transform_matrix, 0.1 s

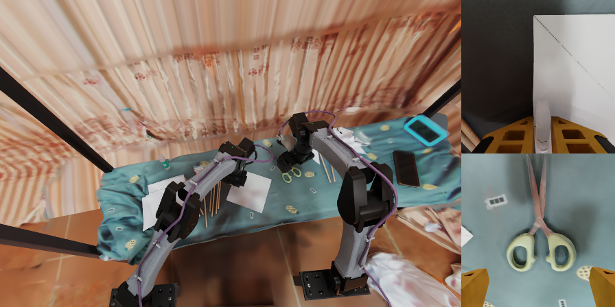R 417 -248 69, 5 3 -100, 43 -90 -1, 75. L 380 -12 9, 1 -1 -100, -42 -91 1, 8. Camera 46 20 835, 50 -3 -87, -8 -100 -1
right matrix: 0.901 0.431 0.050 0.417 0.430 -0.902 0.032 -0.248 0.059 -0.008 -0.998 0.069; gripper: 0.075
left matrix: 0.907 -0.420 0.012 0.380 -0.420 -0.907 -0.014 -0.012 0.017 0.008 -1.000 0.009; gripper: 0.008

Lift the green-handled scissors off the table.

right matrix: 0.894 0.448 0.019 0.416 0.448 -0.894 0.014 -0.248 0.024 -0.004 -1.000 0.066
left matrix: 0.907 -0.420 -0.004 0.378 -0.420 -0.907 -0.004 -0.009 -0.002 0.005 -1.000 0.001; gripper: 0.000
